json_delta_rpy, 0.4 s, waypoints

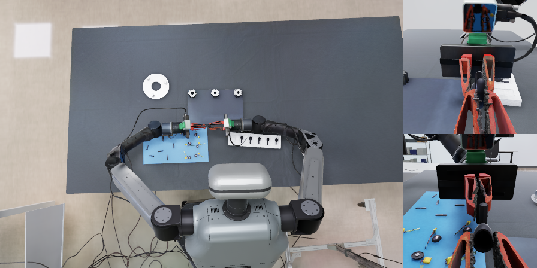R 390 55 93, 0 100 1, 100 0 2, 13. L 389 95 107, 0 -100 0, -100 0 0, 4. Camera 170 116 1482, 13 -1 -99, -4 -100 0

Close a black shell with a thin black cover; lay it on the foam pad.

{"right": {"position": {"x": -0.1, "y": 5.6, "z": 0.2}, "rotation": {"roll": -0.1, "pitch": 0.0, "yaw": -0.1}, "grip": 0.00}, "left": {"position": {"x": 0.1, "y": -4.2, "z": -1.2}, "rotation": {"roll": 0.1, "pitch": 0.2, "yaw": 0.2}, "grip": 0.00}}
